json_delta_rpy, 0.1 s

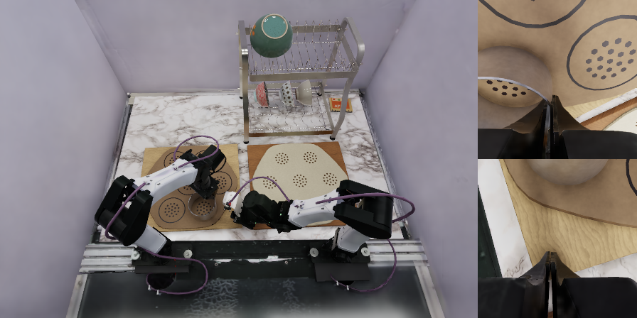R 118 51 31, 19 75 -63, 97 -25 0, 0. L 207 142 55, 15 4 -99, 75 -65 9, 5. Camera -165 40 972, 50 0 -87, -1 -100 0

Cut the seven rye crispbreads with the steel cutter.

{"left": {"position": {"x": -6.7, "y": 2.4, "z": -3.0}, "rotation": {"roll": 1.1, "pitch": 1.4, "yaw": -2.7}, "grip": 0.00}}
